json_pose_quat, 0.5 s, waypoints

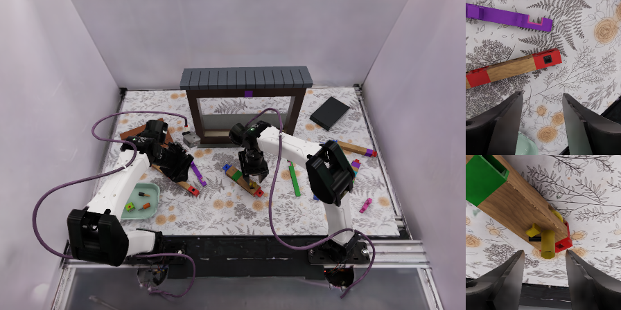R 247 -33 61, 2 3 -100, 16 -99 -2, 40. L 237 214 137, 24 -45 -86, -74 -66 14, 39. Camera -179 23 949, 51 2 -86, 0 -100 -2
{"right": {"position": [0.247, -0.033, 0.061], "rotation": [0.012, -0.997, -0.081, -0.012], "gripper": 0.040}, "left": {"position": [0.237, 0.214, 0.137], "rotation": [0.168, 0.886, -0.379, 0.208], "gripper": 0.039}}

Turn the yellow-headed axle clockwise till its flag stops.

{"right": {"position": [0.246, -0.037, 0.049], "rotation": [0.000, -0.996, -0.085, 0.002]}, "left": {"position": [0.238, 0.214, 0.137]}}
